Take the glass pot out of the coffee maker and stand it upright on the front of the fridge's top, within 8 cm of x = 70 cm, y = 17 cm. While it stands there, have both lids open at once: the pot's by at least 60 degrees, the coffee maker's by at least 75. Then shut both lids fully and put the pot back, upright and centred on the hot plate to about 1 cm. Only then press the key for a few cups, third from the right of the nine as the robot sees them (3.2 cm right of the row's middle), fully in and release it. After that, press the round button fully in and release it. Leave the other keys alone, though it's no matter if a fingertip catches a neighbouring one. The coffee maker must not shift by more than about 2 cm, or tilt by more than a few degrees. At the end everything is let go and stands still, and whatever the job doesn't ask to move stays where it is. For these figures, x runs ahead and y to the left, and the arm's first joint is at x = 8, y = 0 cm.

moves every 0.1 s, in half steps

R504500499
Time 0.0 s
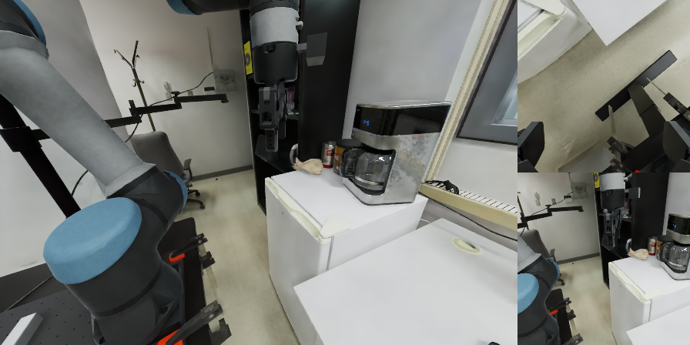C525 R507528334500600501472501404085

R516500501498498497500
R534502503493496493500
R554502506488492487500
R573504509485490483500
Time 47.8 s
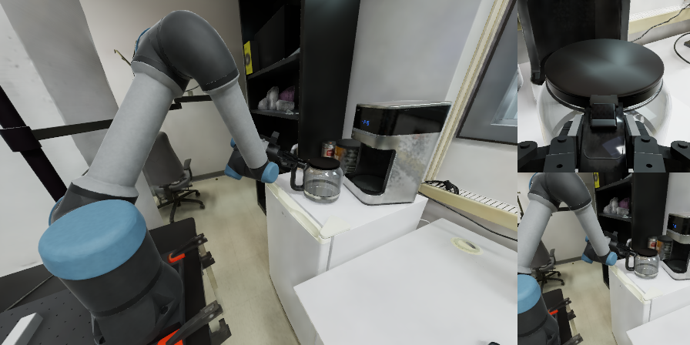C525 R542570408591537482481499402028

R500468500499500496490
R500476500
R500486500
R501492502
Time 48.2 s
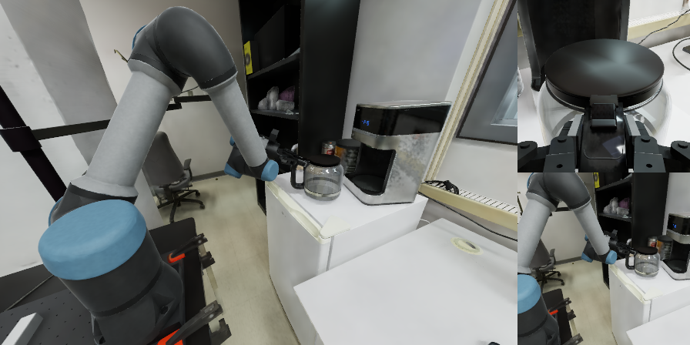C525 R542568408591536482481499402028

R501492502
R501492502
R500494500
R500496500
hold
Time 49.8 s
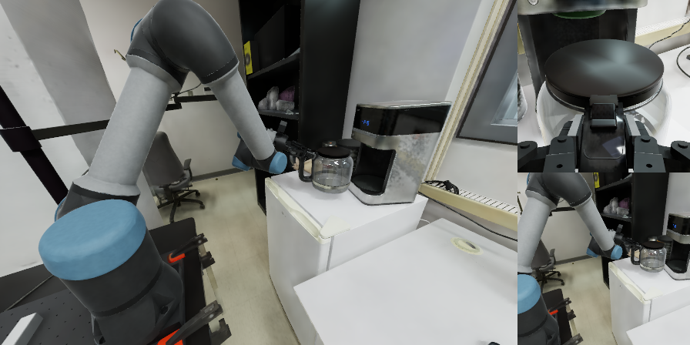C525 R551560409591536482481500402028

R522492499
R524492500500502503490
R526492501
R526496501
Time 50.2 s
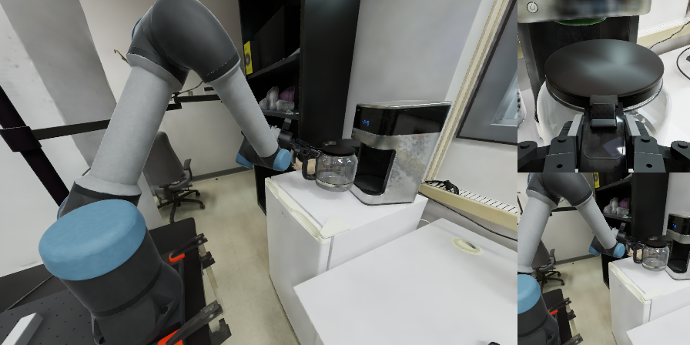C525 R554558409591537481480500402028

R530502500
R536504501
R536506501
R536506501
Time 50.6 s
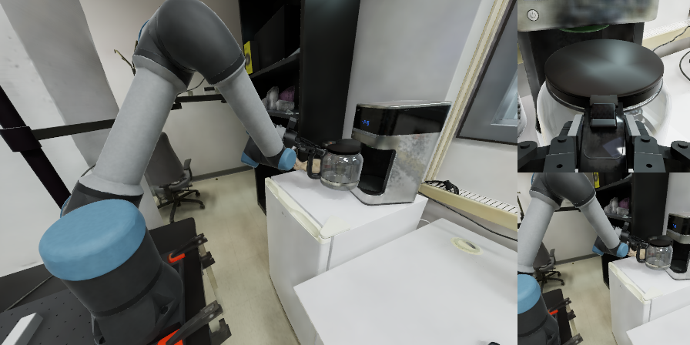C525 R560558410591537481480500402028

R536508501
R536508501
R536508501
R524508500
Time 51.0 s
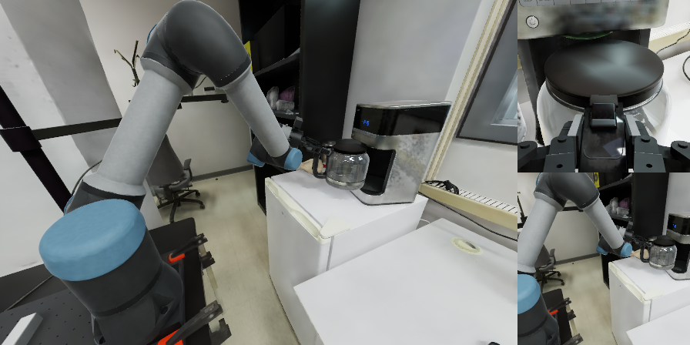C525 R566558410591537481480500402028

R524508500
R527510500
R536510501
R534512500
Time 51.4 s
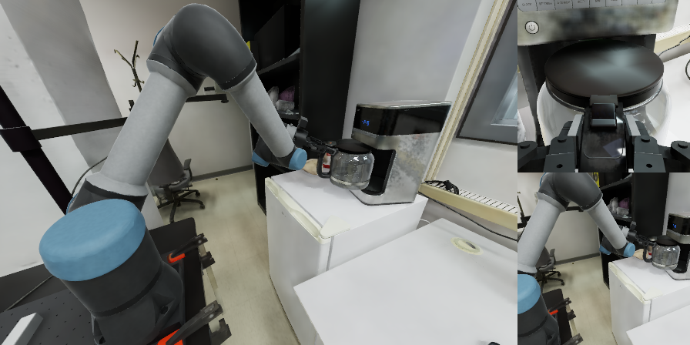C525 R570558410591537482480500402028

R534512500
R536512499
R537510500
R534510500
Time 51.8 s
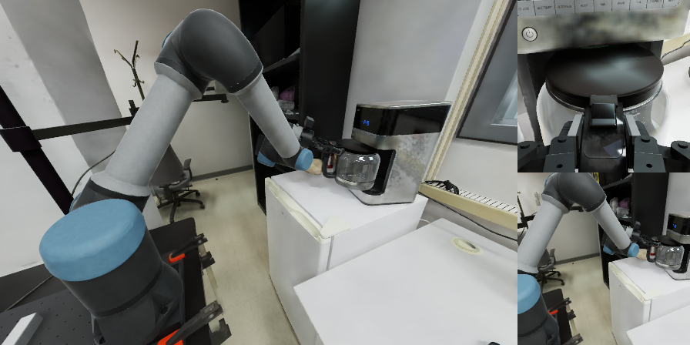C525 R576558410591537482480500402028

R534510500
R534510500
R537508500
R537508500
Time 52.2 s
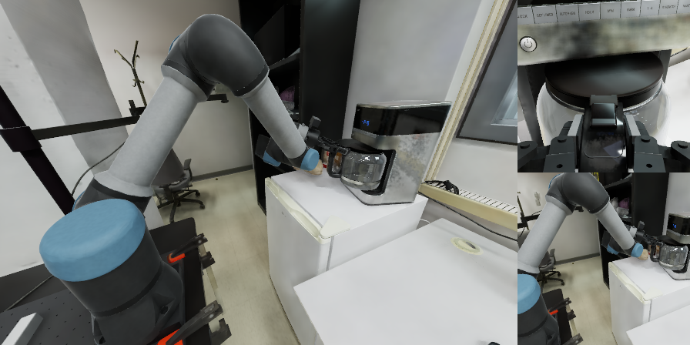C525 R581559411591537482480500402028

R536510499
R536510499
R536510499
R536508499
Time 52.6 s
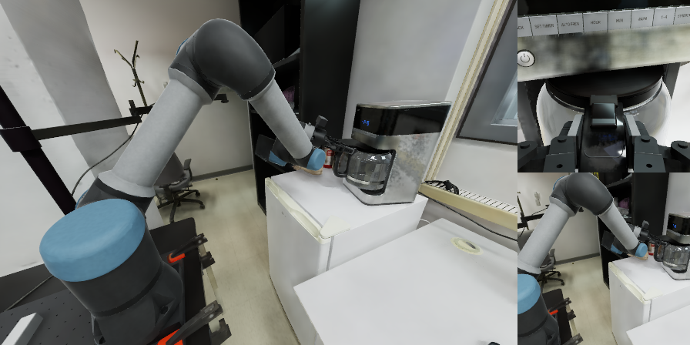C525 R588558411591537481480500402028

R524510500
R524510500
R527512500
R526512498
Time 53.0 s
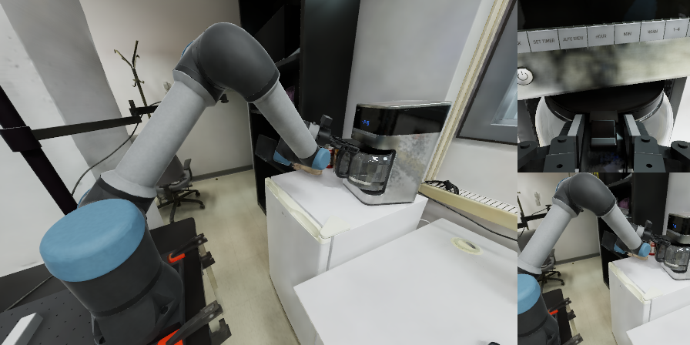C525 R592558411591537481480501402028

R517516500
R512516499
R513516501
R513516498
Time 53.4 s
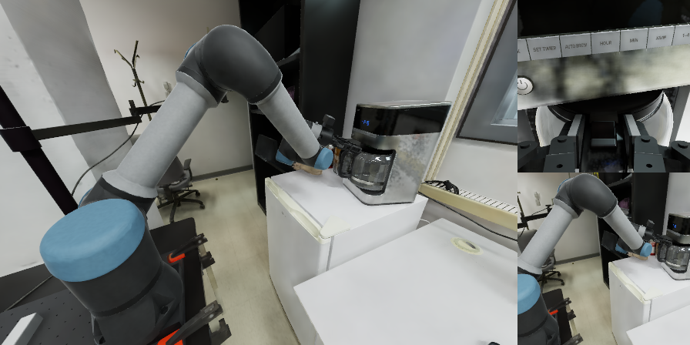C525 R595558411591537482480501402028

R509516499
R508516497
R504518499
R503520498
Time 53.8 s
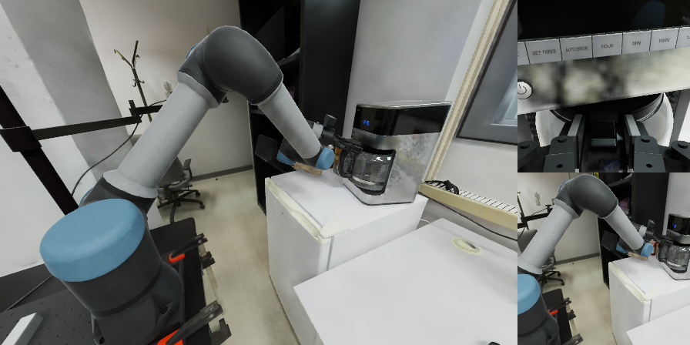C525 R596558411591536482480501402028

R502520499
R502520499
R502520499500498503540
R502520499498498504540
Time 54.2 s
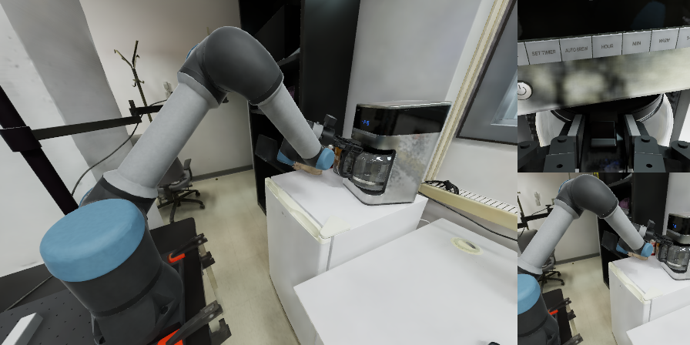C525 R596558411591536482480501402032

R502520499498500504540
R500518497497500502540
R490504500500500500534
R478492504500498500522
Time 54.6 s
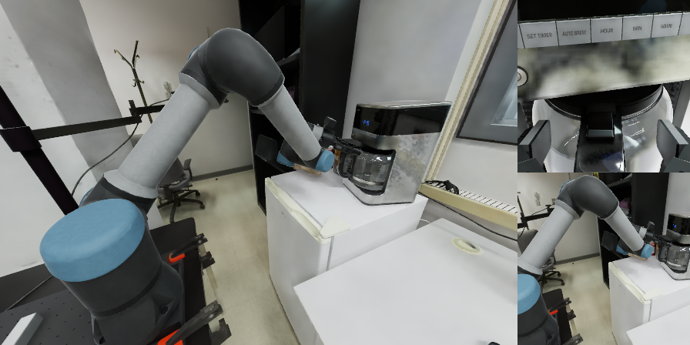C525 R595560411591537482480500402080

R472486506501500502509
R476486505
R480480500500496500500
R479476495500492500500
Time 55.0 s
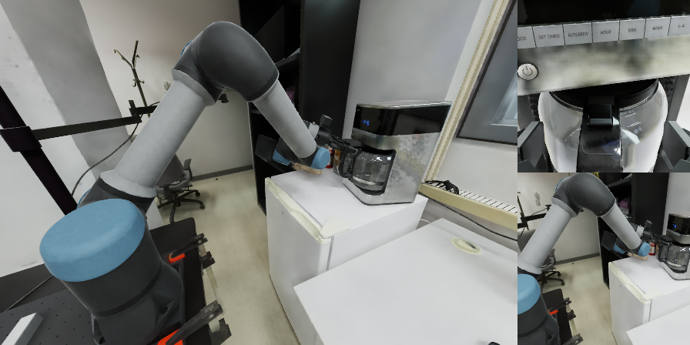C525 R591558411591538483482500402085

R479468491500488500500
R482468489500488500500
R485466486500488500500
R487468485500486500500
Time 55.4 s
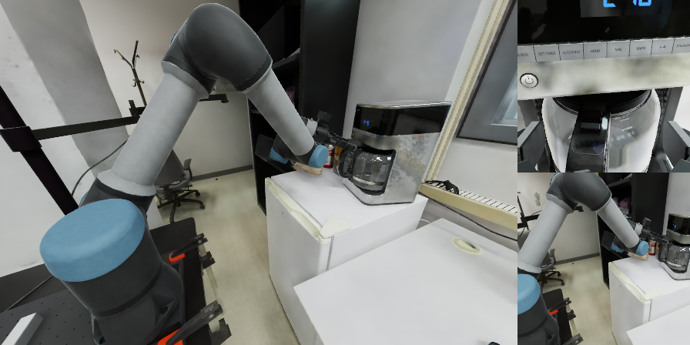C525 R588554410592538489488500401085

R487466485502486499500
R487466485502486499500
R489474488502490499500
R494484492
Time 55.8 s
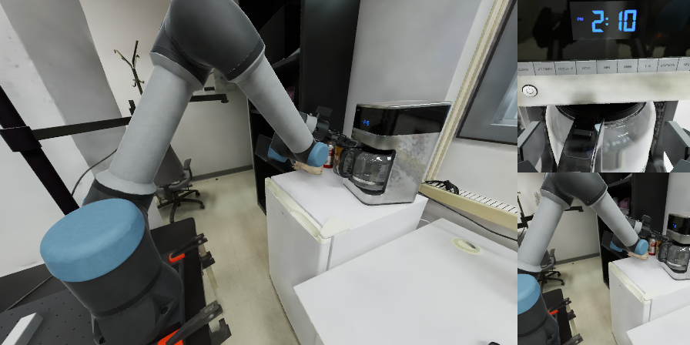C525 R586549407593538498497500400085

R498492497
R499494498
R499494498
hold
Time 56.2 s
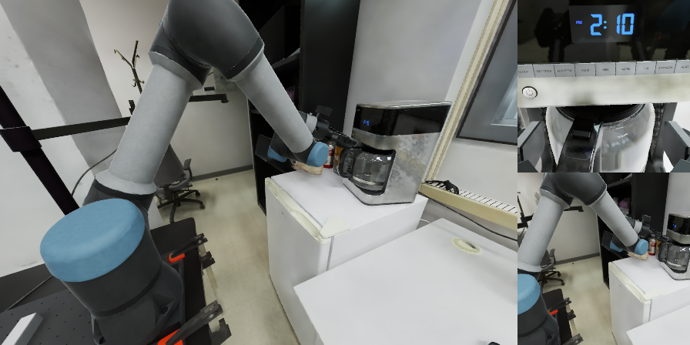C525 R586548407593538498498500400085

hold
hold
hold
R512516506498508501500
R536548519498524501500
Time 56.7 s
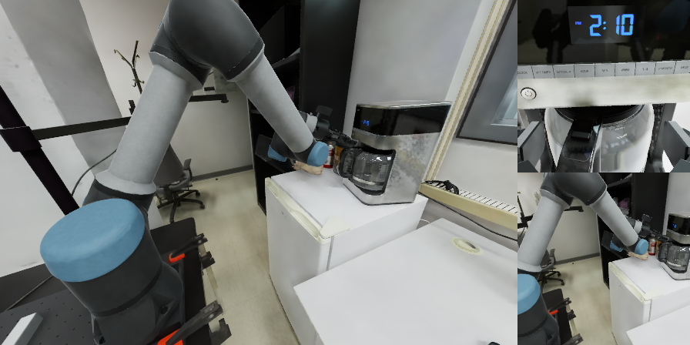C525 R586548407593538497497500400085

R554578533500538500500
R545576531500534500500
R521546519500518500500
R505518506
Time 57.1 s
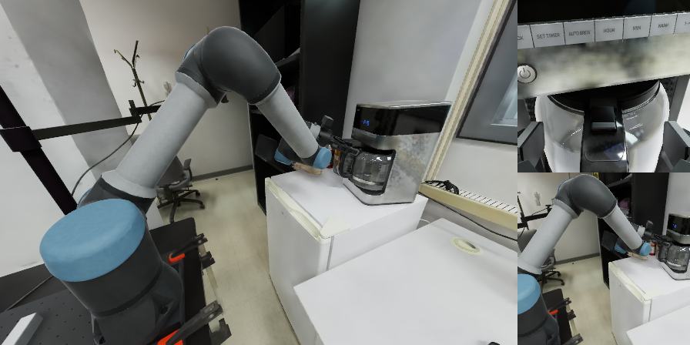C525 R594559411590538479478500403085

R500506503
R500506503
R500506503
R500504503
hold
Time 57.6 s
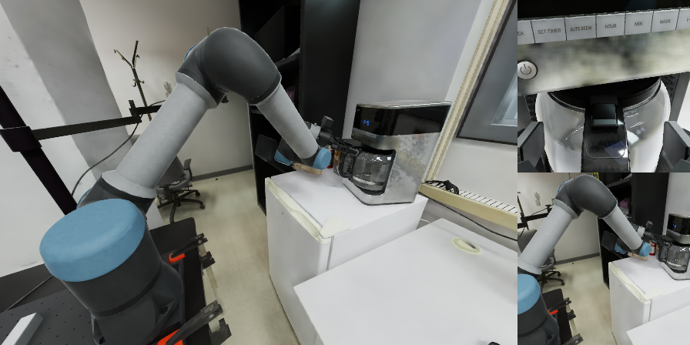C525 R594560412590538479478500403085

hold
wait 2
R500500500500500500460
R500500500500500500460
R500500500500500500460
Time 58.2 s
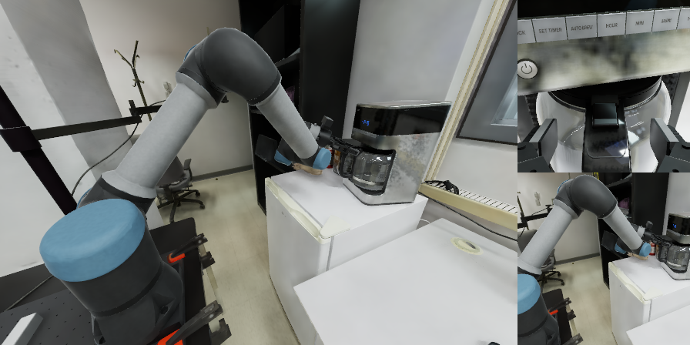C525 R594560412590538479478500403059

R500500500500500500460
R500500500500500500460
R500500500500500500460
R500500500500500500473
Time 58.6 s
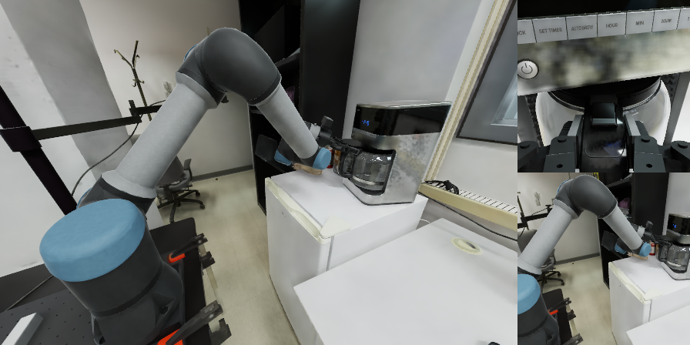C525 R594560412590538479478500403027

R500500500500500500472
R500500500500500500472
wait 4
R500496500499500498490
R500490500499500496490
R500490500
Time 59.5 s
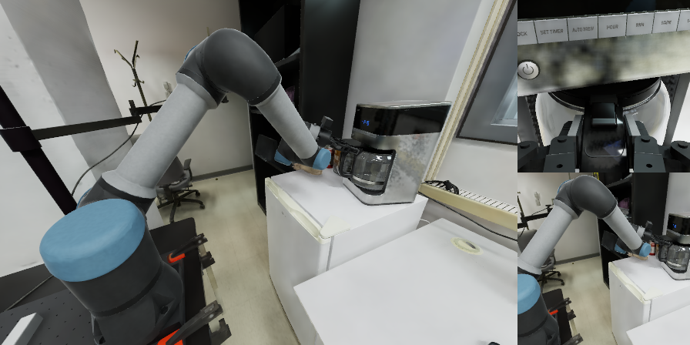C525 R593559412591537479478500402028

R500492500
R500496500
R500496500
R500496500
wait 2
R503498498
R506498498
R508498497
R506500498
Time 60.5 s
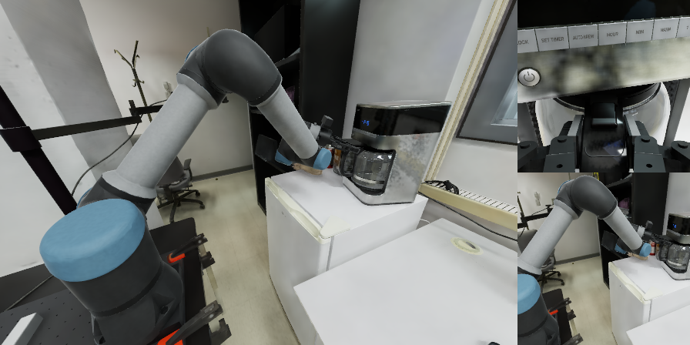C525 R594559412591536479478500402028

R506500495500498500490
R506500495
R506500495
R506500495
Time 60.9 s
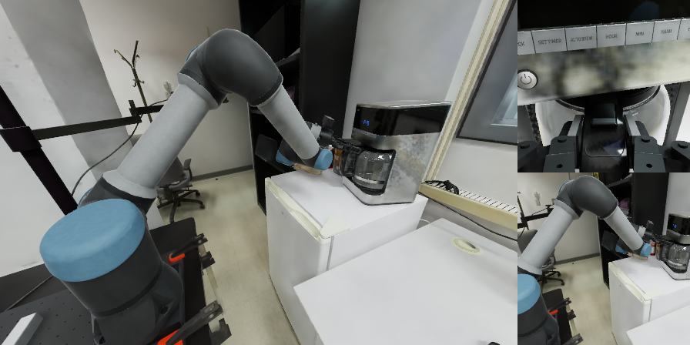C525 R595559411591536480479500402028

R506500495500498500490
R506504495
R505506496
R502506496
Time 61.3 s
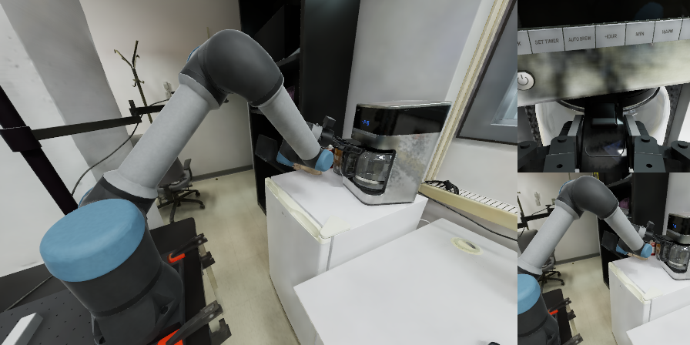C525 R596559411591536481480500402028

R502506496
R500506497
R500508497
R500506497
